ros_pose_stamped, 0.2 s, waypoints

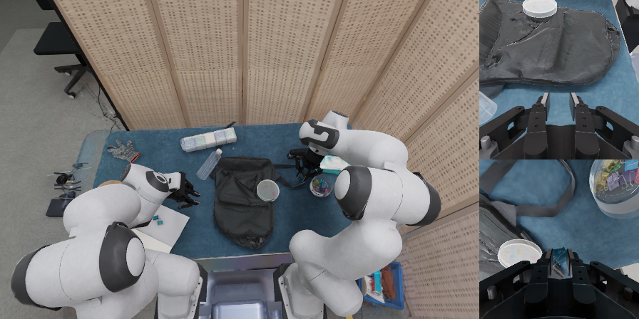R 417 -283 140, -37 30 -88, -57 -82 -4, 19. L 311 191 144, 3 -61 -79, -100 -4 0, 28. Camera -96 2 1160, 51 0 -86, 0 -100 0
right_pose: {position: {x: 0.4173, y: -0.2830, z: 0.1403}, orientation: {x: -0.926, y: 0.288, z: 0.226, w: 0.093}}
right_gripper: {position: 0.0188}
left_pose: {position: {x: 0.3111, y: 0.1907, z: 0.1442}, orientation: {x: 0.684, y: -0.656, z: 0.232, w: 0.221}}
left_gripper: {position: 0.0276}

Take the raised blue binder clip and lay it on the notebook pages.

right_pose: {position: {x: 0.4121, y: -0.2575, z: 0.1456}, orientation: {x: -0.906, y: 0.339, z: 0.230, w: 0.109}}
right_gripper: {position: 0.0087}
left_pose: {position: {x: 0.3213, y: 0.1654, z: 0.1491}, orientation: {x: 0.680, y: -0.647, z: 0.250, w: 0.236}}
left_gripper: {position: 0.0277}
